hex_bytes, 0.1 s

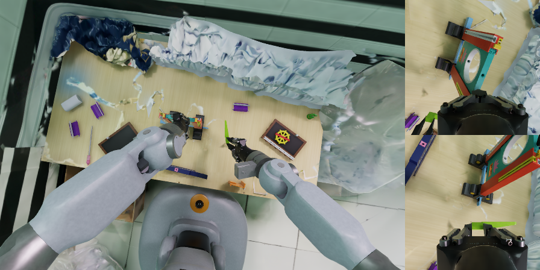R 96 845 29, -37 85 38, -4 -42 91, 22. L -59 749 106, 19 91 37, -20 -33 92, 0. Camera 987, -1 100 6, 100 1 0

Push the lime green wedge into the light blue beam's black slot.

8AE75F8D59067F390FFFF800800800800800800FFF
